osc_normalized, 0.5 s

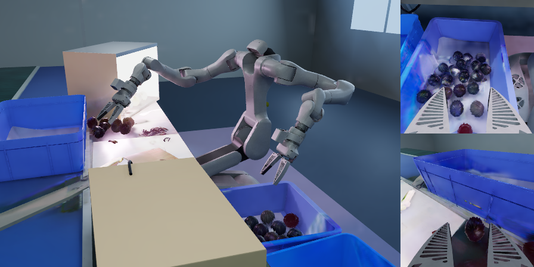R 812 -54 96, 68 41 -61, 51 -86 -1, 85. L 191 521 -60, 55 1 -84, 0 -100 0, 95. Camera 954 1751 657, -32 -88 -34, -94 34 0

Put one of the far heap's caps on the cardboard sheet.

[0.003, -0.063, -0.018, -0.008, 0.021, 0.001, -0.44, 0.027, -0.001, 0.048, -0.007, -0.020, 0.003, -0.59]
